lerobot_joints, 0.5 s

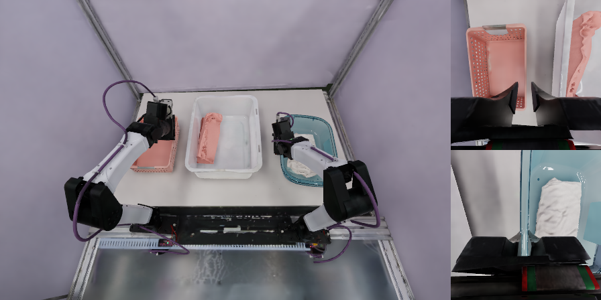R joints 19 91 53 -19 20 12, 356 -234 68, 60 -15 -79, -4 -99 16, 12. L joints -10 79 64 -34 -13 -7, 354 275 171, 66 10 -74, 5 -99 -9, 29. Camera -106 -24 859, 49 6 -87, 6 -100 -3
{"right_j1.pos": 18.6, "right_j2.pos": 91.3, "right_j3.pos": 53.4, "right_j4.pos": -18.6, "right_j5.pos": 20.2, "right_j6.pos": 12.1, "right_grip.pos": 14, "left_j1.pos": -10.4, "left_j2.pos": 79.4, "left_j3.pos": 63.6, "left_j4.pos": -34.1, "left_j5.pos": -13.0, "left_j6.pos": -6.7, "left_grip.pos": 34}

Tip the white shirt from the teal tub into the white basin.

{"right_j1.pos": 21.7, "right_j2.pos": 86.1, "right_j3.pos": 66.2, "right_j4.pos": -32.2, "right_j5.pos": 20.4, "right_j6.pos": 15.2, "right_grip.pos": 0, "left_j1.pos": -10.4, "left_j2.pos": 79.4, "left_j3.pos": 63.6, "left_j4.pos": -34.0, "left_j5.pos": -13.0, "left_j6.pos": -6.7, "left_grip.pos": 34}
